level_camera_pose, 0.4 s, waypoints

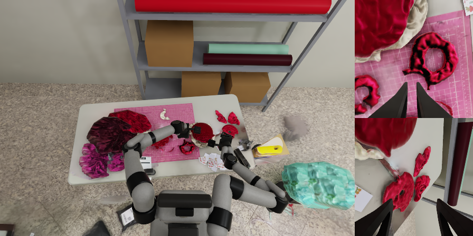R 303 1231 546, 3 56 83, 7 -83 56, 53. L 62 1250 554, 23 97 -6, -11 -3 -99, 11. Camera 1344, 0 87 49, 100 0 0
R576808386503556583507417556053 L516812389523597494489497401011

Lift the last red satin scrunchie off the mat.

R562799383468537587490407536054 L519829385517598495476500403044
